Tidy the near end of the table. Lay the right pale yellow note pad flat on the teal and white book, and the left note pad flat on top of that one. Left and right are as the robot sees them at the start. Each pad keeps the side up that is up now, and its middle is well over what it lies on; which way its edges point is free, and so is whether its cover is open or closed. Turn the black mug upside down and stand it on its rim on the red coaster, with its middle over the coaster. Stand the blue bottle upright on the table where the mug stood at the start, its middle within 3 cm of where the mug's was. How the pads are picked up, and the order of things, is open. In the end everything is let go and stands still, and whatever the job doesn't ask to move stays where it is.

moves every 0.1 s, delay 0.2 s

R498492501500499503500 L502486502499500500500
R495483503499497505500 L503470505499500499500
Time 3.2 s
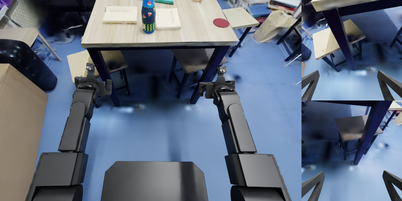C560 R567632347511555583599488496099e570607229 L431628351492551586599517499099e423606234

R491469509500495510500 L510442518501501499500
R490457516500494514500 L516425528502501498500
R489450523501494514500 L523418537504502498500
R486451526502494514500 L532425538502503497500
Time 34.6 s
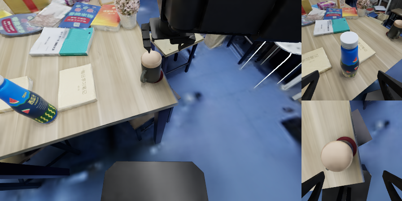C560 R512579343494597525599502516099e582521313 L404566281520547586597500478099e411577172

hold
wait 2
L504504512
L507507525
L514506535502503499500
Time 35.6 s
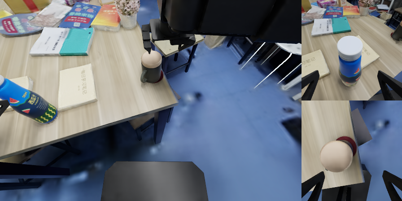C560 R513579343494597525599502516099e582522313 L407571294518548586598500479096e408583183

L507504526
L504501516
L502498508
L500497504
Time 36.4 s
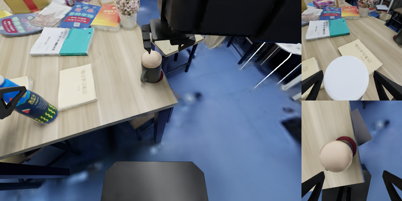C560 R513579343494597525599502516099e582522313 L410573303519547586598500478086e405587192

hold
hold
L500500500500500500460
L500501500500500500460
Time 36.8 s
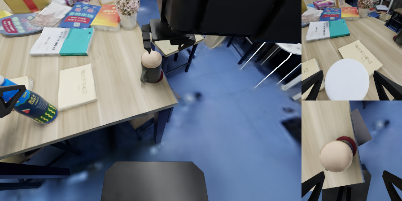C560 R513579343494597525599502516099e582522313 L410573303519547586597501478086e405587193

L500501500500500500460
L501501500500500500480
L501501500500500500486
L501500500500500499486
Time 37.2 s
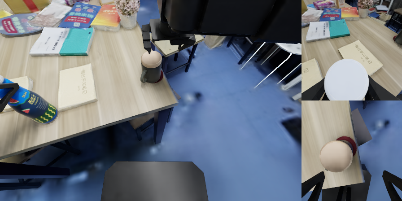C560 R513579343494597525599502516099e582522313 L409573303519547586597501478045e404586193

L501500500500500499486
L501489500
L501477500
L502470502502501502490
L505467503504503504490
L513476516504504502490
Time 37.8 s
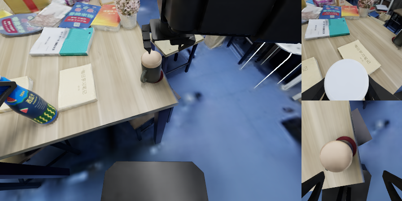C560 R513579343494597525599502516099e582522313 L409569304520548585598498478045e402585196

L520483529503504502490
L531488544502506501490
L534490552501506501490
L534493557501505501490
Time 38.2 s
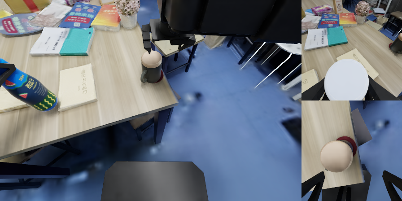C560 R513579343494597525599502516099e582522313 L416562315524546586596500474045e396584210

L533495559500504500490
L532498559499503499490e505496568
L532499560500503499490e512497566
L533502560499503499490
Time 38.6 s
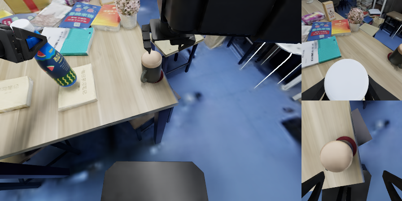C560 R513579343494597525599502516099e582522313 L429558338527546585595502469045e395583237

L532502562499503498490
L531501562500503497490
L528503562499502498490
L528505562498502499490
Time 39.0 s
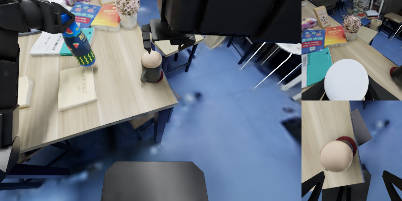C560 R513579343494597525599502516099e582522313 L442558363531545584594502465045e402580262

L529505563498502499490
L528506564498502498490
L527508564498503499490
L524512558497503499490
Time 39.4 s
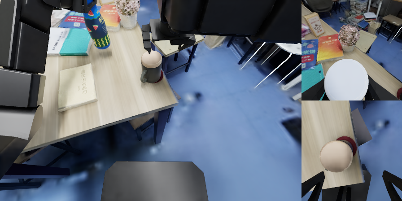C560 R513579343494597525599502516099e582522313 L453558387534544583592502461045e412573282

L520514553497502499490
L513518538497501499490
L509520525496500499490
L504524510
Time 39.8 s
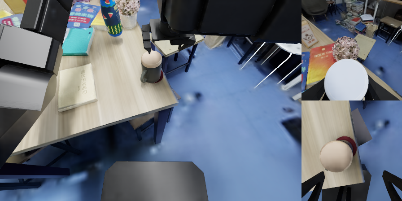C560 R513579343494597525599502516099e582522313 L462561408538544581590501457045e421563295

L503525503
L503521499
L504521498498500500490
L504521498
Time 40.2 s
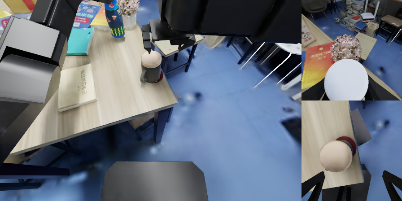C560 R513579343494597525599502516099e582522313 L462566411538545581590500457045e424560298

L505517498
L506511498
L506508498
L506506499
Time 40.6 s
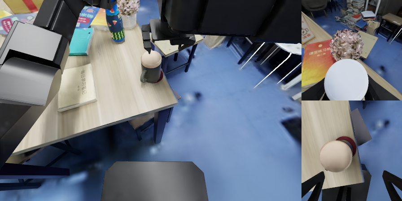C560 R513579343494597525599502516099e582522313 L461571411537546581591500458045e424562298

L506505499
L506505499
L506503498
L503503499
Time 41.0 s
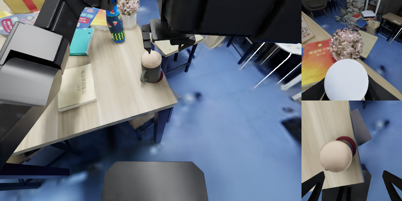C560 R513579343494597525599502516099e582522313 L462572411537546580591500458045e424562298

hold
hold
hold
L500500500500500500540
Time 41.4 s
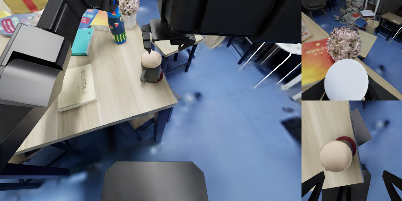C560 R513579343494597525599502516099e582522313 L462573410538547580591500458045e424562297

L500501500500500500540
L495495491500500500532
L491489482500500500512
L486480472
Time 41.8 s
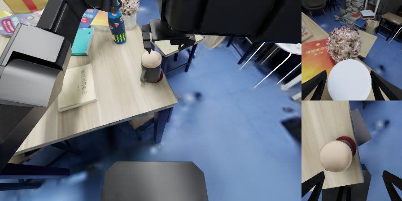C560 R513579343494597525599502516099e582522313 L463573409538548579590500457083e423564296

L476475467
R500500500 L479475472
R500499500 L487479479
R507497497501500500486 L498490482497499499488
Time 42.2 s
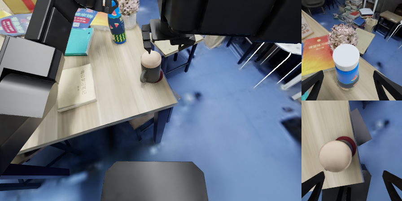C560 R513579343494597525599502516099e583522313 L457566398538548579590500457085e419568290

R513495494501500500486 L502499481492498498488
R524497488505499504473 L510509469489498496477
R530500483510498509482 L515517458487497496484
R528506477508498510480 L525520454490500496483
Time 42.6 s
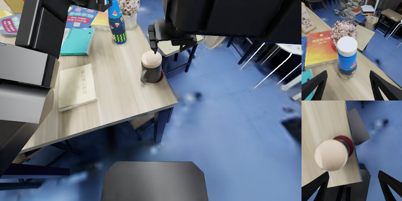C560 R518578343494595529599502515075e589524310 L457566390535556575592493462064e417573286

R520508476506498509490 L528517456493501496492
R507502484505497507490 L520509467496500497492
R503500488503498505500 L514504477499501499500
R501497495502499502500 L506500489
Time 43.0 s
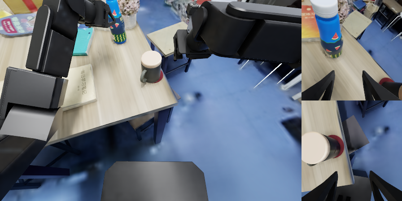C560 R529582337484591538598511515052e603532304 L465575374537565567592483465045e419581280

R497496497 L502499495
R497496499 L501500498
R497496499
R497496499
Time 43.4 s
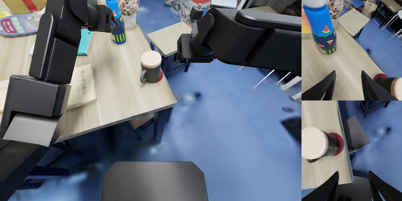C560 R529583336483590539598512516050e606534302 L467575372537565567592483465043e420583277

R497496499
R497497499
R498497500
R498498500
hold
B502504505
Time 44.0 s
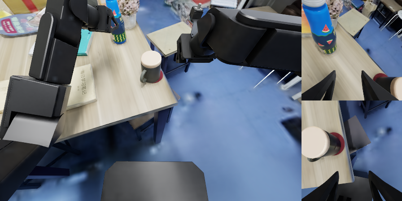C560 R529582335482590539598513516050e605534302 L467575371537565567592483465043e420584277

B505508511
B507512516
B508516519
B508518520
B508518520
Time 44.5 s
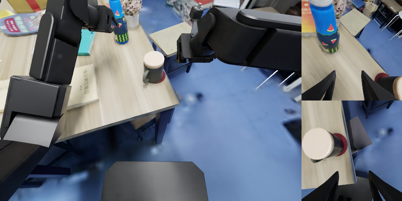C561 R525581333482590539598513517050e602533300 L463573369537565567592483465043e416582275

B508518520
B509518520
B509518520
B509518520
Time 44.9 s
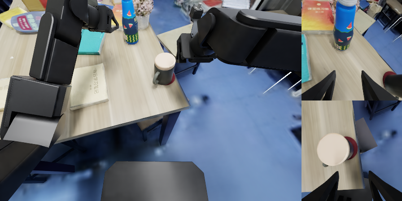C560 R526580335482590539598513517050e603533302 L464573371537565567592483465043e418582277

B509519520
B509519520
B509518519
B509518519
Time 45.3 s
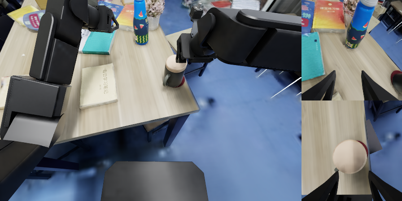C561 R529580334482590539598513517050e606532300 L467573370537565567592483465043e421581276

B508518519
B508518520
B508518520
B509518520
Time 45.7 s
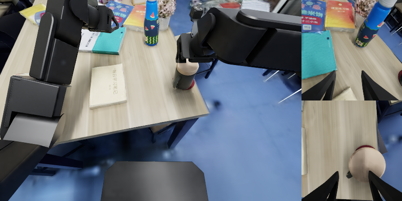C560 R526581335482590540598513516050e602534301 L464574371538565566592483464043e417583277

B509518520
B509518520
B509519520
B509519520
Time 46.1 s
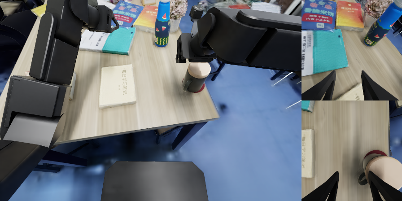C560 R527581334482590540598513516050e603533300 L465574371538565566592483464043e418582277

B509519520
B509518520
B509518520
B509518520
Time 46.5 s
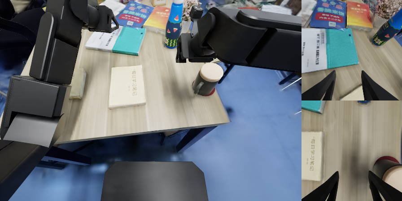C560 R526579337482590539598513516050e603531303 L464572373537565567592483465043e417581278

B509518519
B509518519
B509518519
B509518520
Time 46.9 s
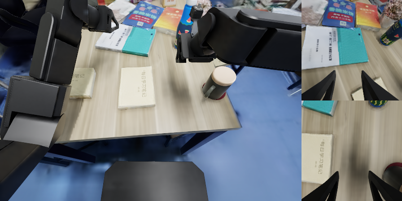C560 R526581336482590539598513517050e603534303 L464575372537565567592483465043e418583278

B509518520
B509518520
B509518520
B509518520
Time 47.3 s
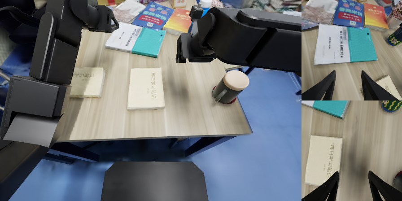C561 R528578338482590540598513516050e605531304 L466571375538565566592483464043e419580281

B509518520
B509518520
B509518520
B507514514
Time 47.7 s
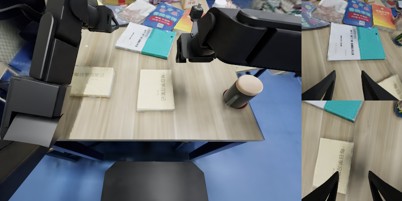C560 R525579337481590539598513517050e602532303 L462573372537565567592483465043e417581278

B505509508
B503505504
hold
hold
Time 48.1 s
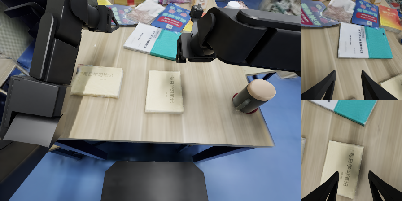C561 R528581333482590540598513515050e605534298 L466574370538565566592483464043e419583276

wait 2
R502501499501500501491 L504503494497499499492
R504502497502500503491 L508506488495499498492
R510509492505500506482 L522514471494499498485
R516520487506501507487 L532521458492499497489e506517483
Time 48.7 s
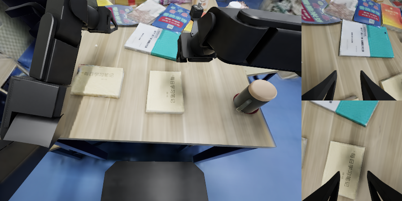C561 R528580333480588542598514516040e607536296 L466576368537568564592481466035e420585275

R518529481503501507485 L541525447493502496487e503519477
R515526482503500506493 L538524445494503499493
R515525484503501505488 L533521446496501499490
R515526485503501505492 L537521446496502497494
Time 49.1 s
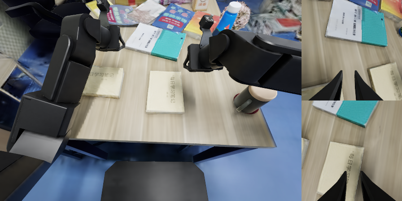C561 R533587329472581551596522518019e615547287 L476587350536574556593475474016e422591267

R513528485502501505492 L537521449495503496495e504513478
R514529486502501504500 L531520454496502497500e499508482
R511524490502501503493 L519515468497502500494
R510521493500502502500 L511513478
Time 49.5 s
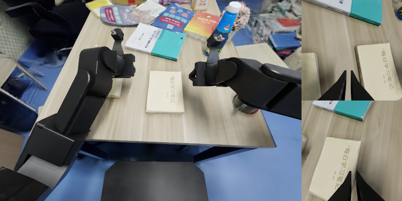C561 R536595325465575557594529520004e621556276 L489597331539577550592470476004e425598257

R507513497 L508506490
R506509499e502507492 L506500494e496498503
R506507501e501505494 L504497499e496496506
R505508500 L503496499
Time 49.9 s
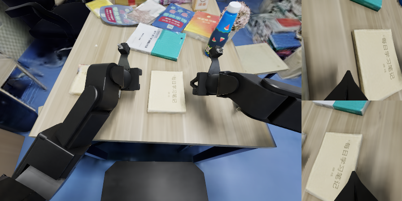C561 R537598323463573558593530520000e623559270 L491602325538579549593469478000e425599253

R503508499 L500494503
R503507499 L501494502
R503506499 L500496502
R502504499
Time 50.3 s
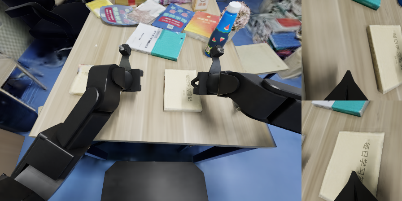C561 R538599323464573558593530519000e623560270 L491601325539578549592469477000e424599254

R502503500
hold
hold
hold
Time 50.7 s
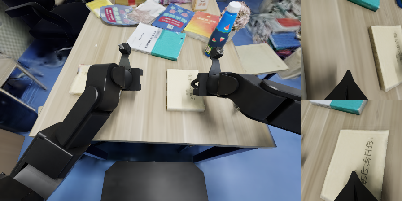C561 R539600323465574558593530519000e625559268 L491601325539578549592469476000e425599255

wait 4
R512504501 L514503502
R525506503498500500500 L528506503
R542511505496502499500 L544510504
R547511508497502499500 L552514504e537505518
R538514507496502498500 L541518503499500499500e527502514
R527515506496502498500 L527518504
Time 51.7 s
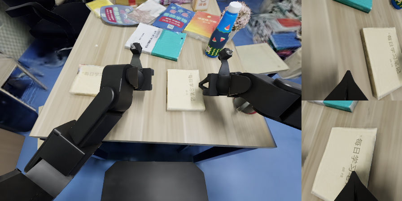C561 R550603323462575554592533520000e631556262 L505602326540577550592468476000e432600258

R507518503 L515525501
R497523501 L513529499
R492521499 L510527496497499501500
R487516499e490517503 L510526493496500501500
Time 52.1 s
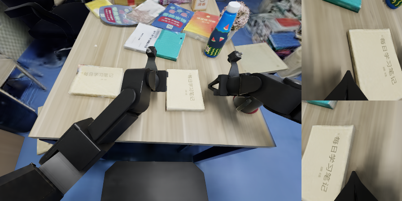C561 R558609325465578552594531516000e634554258 L512606329539575553592469475000e438601261

R486513498e491516502 L510520494497500500500
R488513498 L507518496497500500500
R493505502 L505516495497500500500
R494504501 L504512495497500500500
